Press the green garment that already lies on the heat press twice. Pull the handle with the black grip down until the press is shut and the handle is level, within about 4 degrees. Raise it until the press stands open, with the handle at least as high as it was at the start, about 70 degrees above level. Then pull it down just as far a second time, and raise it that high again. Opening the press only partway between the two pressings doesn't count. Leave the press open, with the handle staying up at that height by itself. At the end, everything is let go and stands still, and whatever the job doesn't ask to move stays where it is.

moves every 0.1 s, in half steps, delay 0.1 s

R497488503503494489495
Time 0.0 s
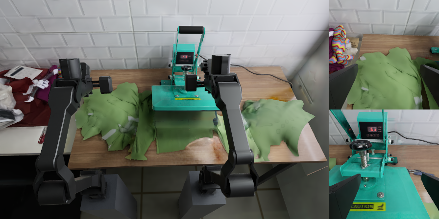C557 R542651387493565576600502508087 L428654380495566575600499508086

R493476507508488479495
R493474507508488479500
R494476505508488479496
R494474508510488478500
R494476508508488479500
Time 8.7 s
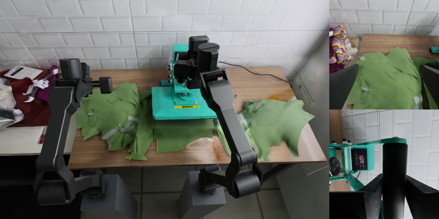C557 R524627394486532594498405532024 L428655380495566575600499507086

R498518477
R498518477
R500516479
R500518479
R500518479
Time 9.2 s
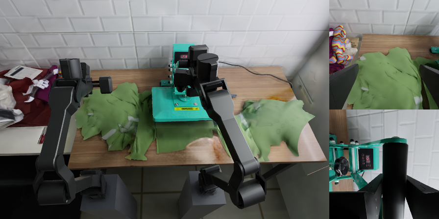C557 R524633388486532594498405532023 L428655380495566575600499507086

R498518477
R498516480
R498518480
R498518480
R498522480
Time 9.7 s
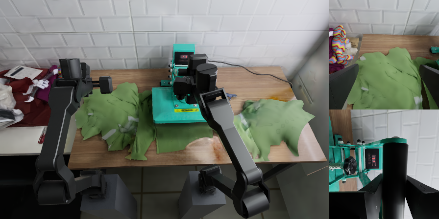C557 R524638384486532594498405532023 L428655380495566575600499507086

R497518481
R498522483500500500514
R500520482501500501508
R500522482
R499526484500500500495
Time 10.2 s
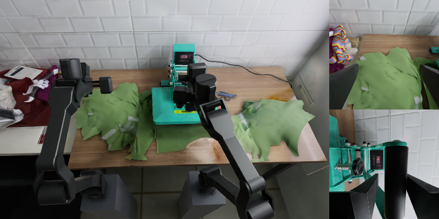C557 R523642379485530594498405530027 L428655380495566575600499507086

R501528486
R501528486
R499530487
R499528487
R499528487
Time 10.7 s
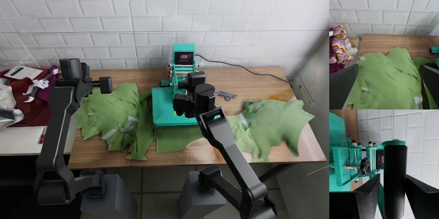C557 R523649375485530594498405530031 L428655380495566575600499507086

R501530489
R501532489
R501530489
R501530489
R501530489
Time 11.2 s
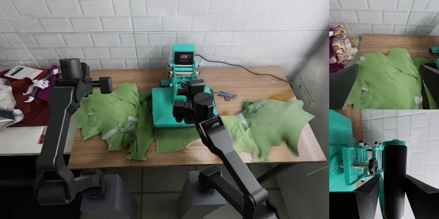C557 R523654372485530594498405530031 L428655380495566575600499507086

R501532489
R500532492
R500532492
R500532492
R500536492
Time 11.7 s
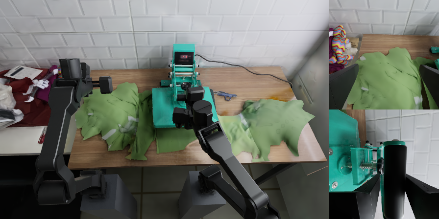C557 R523660370485529594498404529031 L428655380495566575600499507086

R500532494
R500534494
R500536494
R500538494
R500538494
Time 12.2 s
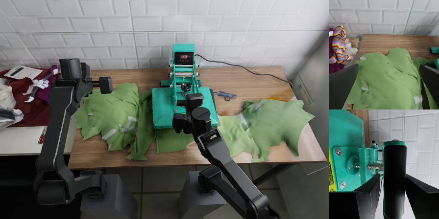C557 R523668368485529595498404529031 L428655380495566575600499507086

R502526496
R500524497
R500526497
R501528499
R501530499
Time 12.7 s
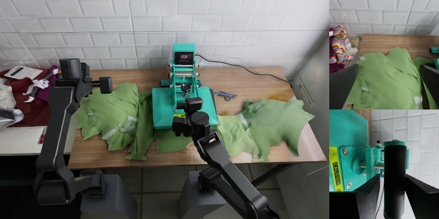C557 R523671368485528595499404528031 L428655380495566575600499507086

R500526497
R501524499
R501520499
R501520499
R501522499
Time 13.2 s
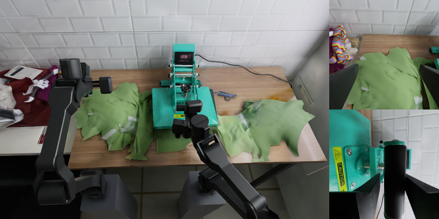C557 R523675367484528595499404528031 L428655380495566575600499507086

R501522499
R501518499
R501520499
R501520499
R501520501
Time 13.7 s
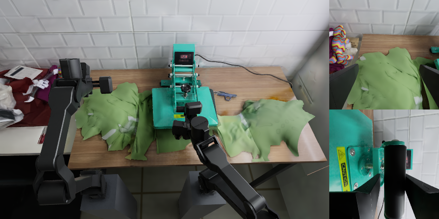C557 R523677367484527595499404527031 L428655380495566575600499507086

R503518500
R503520500
R501522499
R501520499
R501520499
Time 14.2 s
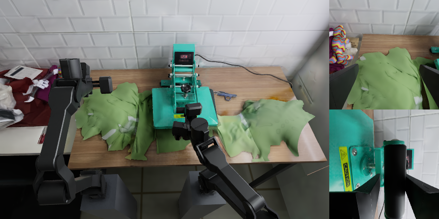C557 R524678367484527595500404527031 L428655380495566575600499507086

R501518499
R501514499
R501510499
R501512499
R501510499
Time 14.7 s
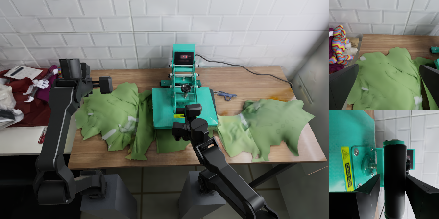C557 R524679367484527595500404527031 L428655380495566575600499507086

R500510500
R500508500
R501508499
R500504500
hold
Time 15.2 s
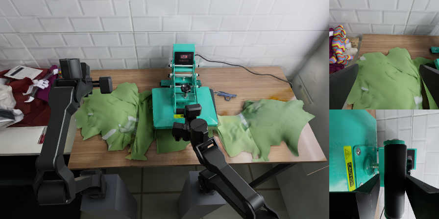C557 R524680367485528595499404528031 L428655380495566575600499507086

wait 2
R500498500
R500490500
R500480500
R500472500
R500464500
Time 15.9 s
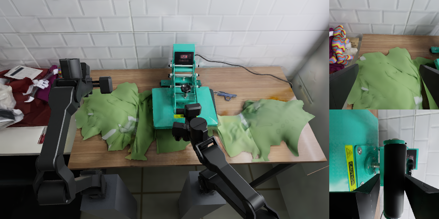C557 R524680367485531594497405531031 L428655380495566575600499507086

R499460501
R500458503
R500462503
R500460503
R500462503
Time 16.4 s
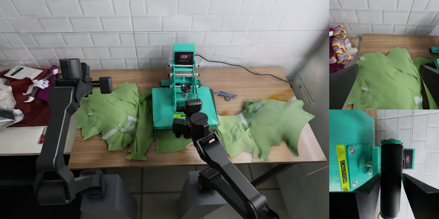C557 R524673367485532594497405532031 L428655380495566575600499507086

R500460503
R498460504
R500460506
R501460507
R500458506
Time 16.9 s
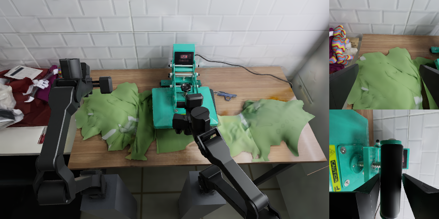C557 R524666368485533593497405533032 L428655380495566575600499507086

R500458506
R500460506
R500458508
R501456510
R500458508
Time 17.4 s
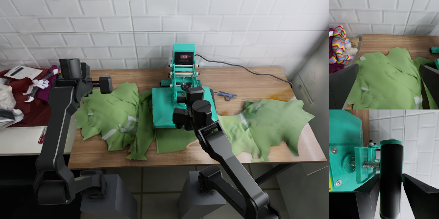C557 R524660370485533593497406533032 L428655380495566575600499507086

R500460508
R498458510
R499458511
R501458510
R502460511
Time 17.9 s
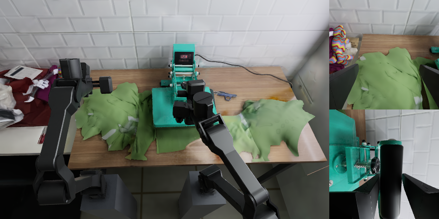C557 R524654372485533593497406533032 L428655380495566575600499507086

R501460513
R501460513
R499458511
R501460513504500502488
R502460514504500502488
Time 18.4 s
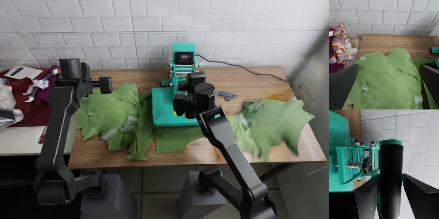C557 R524647376485533593497406533029 L428655380495566575600499507086

R501458516504500502494
R499460514504500502494
R501460516504500502495
R501462516506500500505
R500460518506500500500
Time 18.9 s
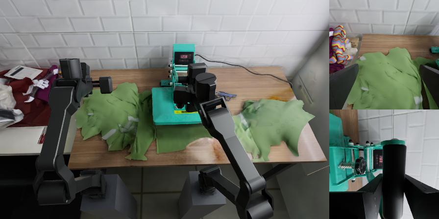C557 R524641380485534593497406534025 L428655380495566575600499507086

R499462517
R500462518
R500464518
R500462521
R499464520
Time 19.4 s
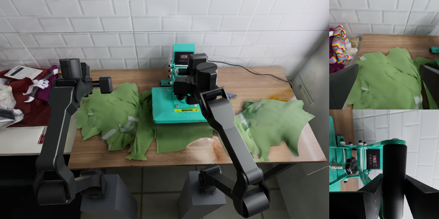C557 R524635385486534593498406534024 L428655380495566575600499507086

R500464518
R502466520
R500466521
R500468521
R499470523
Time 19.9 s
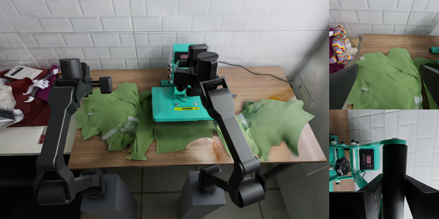C557 R524631390486534593498406534024 L428655380495566575600499507086

R500466521
R499468523
R499470523
R499472523
R499470523
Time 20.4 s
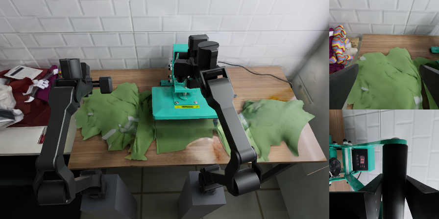C557 R524626395486534593498406534024 L428655380495566575600499507086

R500470524
R500470524
R500472524
R499474525
R499474525
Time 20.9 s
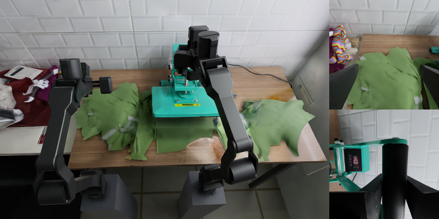C557 R524622402486534593498406534023 L428655380495566575600499507086

R500474524
R499478525
R499476525
R500476527
R500476524
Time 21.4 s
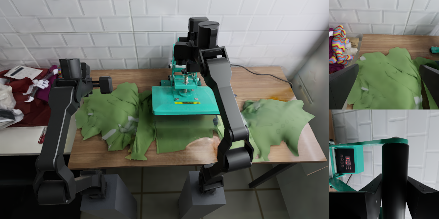C557 R524619408486534593498406534023 L428655380495566575600499507086

R499480514
R499482514
R499484517
R500482518
R499482517
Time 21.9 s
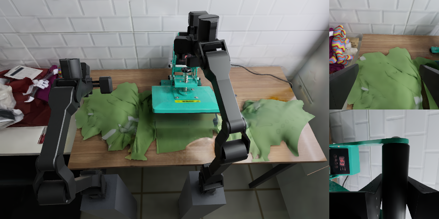C557 R524618413486534593498406534022 L428655380495566575600499507086

R499484514
R501482513
R499484511
R498486510
R500488508
